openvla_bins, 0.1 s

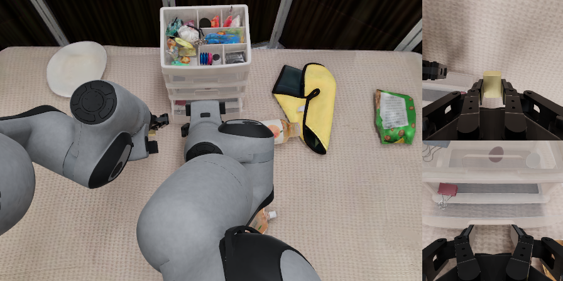R -8 -46 884, 1 -25 97, 100 -5 -2, 52. L -158 -35 796, 5 7 100, -99 14 4, 24. Camera 834, 0 -36 -93

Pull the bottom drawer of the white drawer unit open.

128 130 127 128 128 128 158 128 128 128 128 128 128 1
